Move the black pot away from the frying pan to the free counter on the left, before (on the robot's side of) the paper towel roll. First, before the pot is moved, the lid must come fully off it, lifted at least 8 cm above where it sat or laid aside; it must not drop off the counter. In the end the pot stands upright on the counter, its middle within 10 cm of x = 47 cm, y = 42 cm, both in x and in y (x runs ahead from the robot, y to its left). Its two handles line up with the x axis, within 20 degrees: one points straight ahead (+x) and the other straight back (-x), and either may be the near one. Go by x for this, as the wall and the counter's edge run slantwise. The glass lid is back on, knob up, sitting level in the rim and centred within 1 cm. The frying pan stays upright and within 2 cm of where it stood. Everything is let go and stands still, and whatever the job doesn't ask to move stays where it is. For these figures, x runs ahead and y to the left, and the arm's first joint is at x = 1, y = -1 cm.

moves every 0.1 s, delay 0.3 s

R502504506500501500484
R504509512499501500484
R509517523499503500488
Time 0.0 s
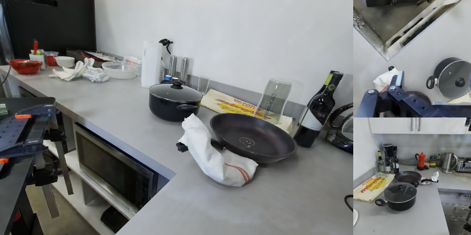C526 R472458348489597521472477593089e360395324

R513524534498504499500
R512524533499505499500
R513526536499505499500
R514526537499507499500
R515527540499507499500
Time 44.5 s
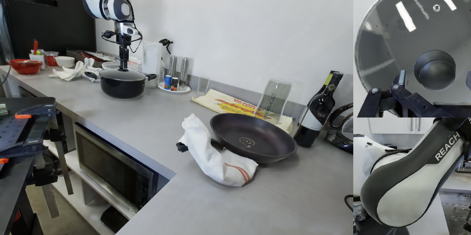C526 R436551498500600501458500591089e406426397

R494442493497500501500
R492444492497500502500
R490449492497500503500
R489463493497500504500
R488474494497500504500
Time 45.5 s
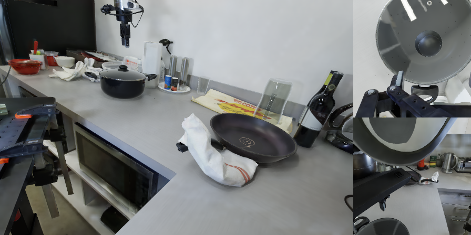C526 R438525498505600502458500591088e402416390

R488498498498500505500
R490498499498499505500
R494497500499499503500
R499497501
R502497501
R502499501
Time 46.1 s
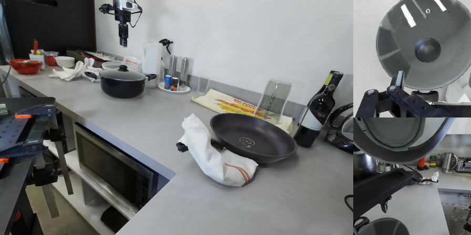C526 R434525497501600500459501591088e402416390

R502500501
hold
hold
hold
hold
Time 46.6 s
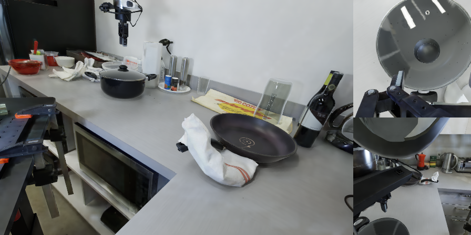C526 R435524497500600500458500591088e402416390

hold
hold
hold
hold
hold
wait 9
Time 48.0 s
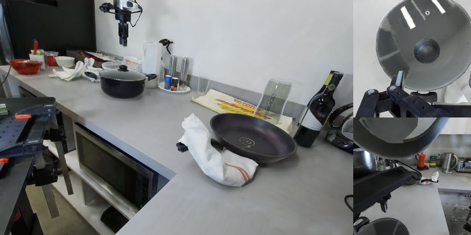C526 R435524497500600500458500591088e402416390

hold
hold
hold
hold
hold
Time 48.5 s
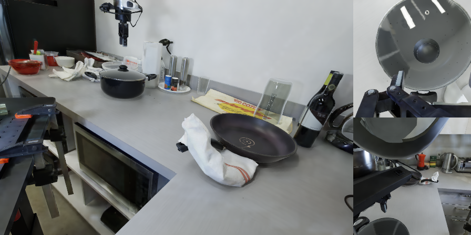C526 R435524497500600500458500591088e402416390

done
